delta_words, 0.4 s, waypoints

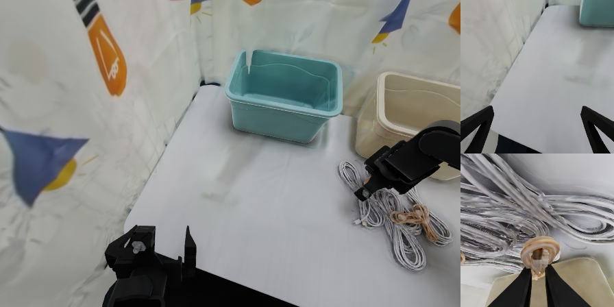R 405 509 225, 31 93 20, -57 1 82, 14. L -139 437 71, -7 53 85, 99 12 1, 99. Base. Camera 557, 0 86 50, 100 0 0

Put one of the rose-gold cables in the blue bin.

R left 5 up 55 near 10 tipnear 4 cw 8 tipleft 9 close 14 L left 1 down 1 tipright 1 B500500500
